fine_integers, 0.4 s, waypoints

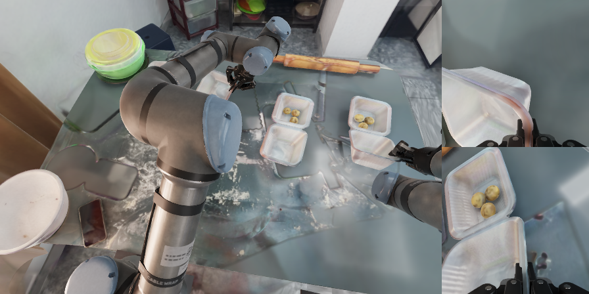R 513 -466 90, 58 16 -80, -38 -81 -44, 8. L 737 101 81, 0 48 -88, -12 -87 -47, 9. Camera 65 -25 781, 49 15 -86, 19 -98 -6
51268,-46621,9048,-26006,7362,-7696,793,73714,10101,8146,-26412,1595,383,939

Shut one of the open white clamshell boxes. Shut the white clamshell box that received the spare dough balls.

52254,-46961,12911,-27166,8483,-1990,0,71660,10750,12751,-27135,292,-5088,27
